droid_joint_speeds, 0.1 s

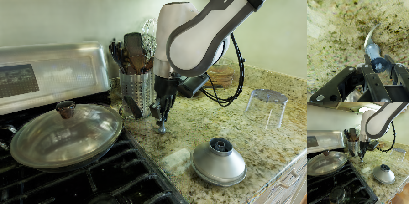R joints 9 33 12 -109 -11 147 -1, 617 237 51, 10 5 -99, -47 88 0, 28. Camera 196 500 381, 78 -43 -47, -49 -87 -1

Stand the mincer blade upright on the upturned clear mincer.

[-0.23, -0.43, 0.06, -0.36, 0.14, -0.06, -0.25, 1.00]
